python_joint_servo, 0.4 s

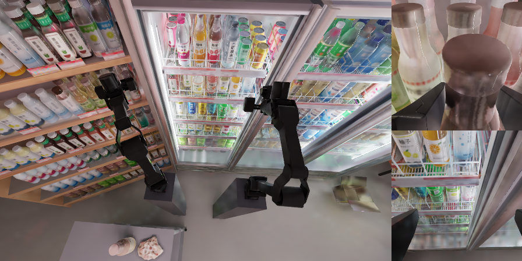R joints 0 70 74 -45 -1 1, 351 -228 418, 75 1 -66, 0 -100 -2, 85. L joints 33 98 75 4 6 2, 456 505 390, 84 43 -33, 46 -89 0, 36. Camera -164 39 1012, 50 3 -86, 7 -100 0
right.servo_j([-0.008, 1.227, 1.290, -0.785, -0.014, 0.012])
right.gripper.move(0.085)
left.servo_j([0.576, 1.715, 1.302, 0.075, 0.097, 0.031])
left.gripper.move(0.036)

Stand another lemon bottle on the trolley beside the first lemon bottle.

left.servo_j([0.579, 1.663, 1.306, 0.079, 0.103, 0.027])
left.gripper.move(0.000)
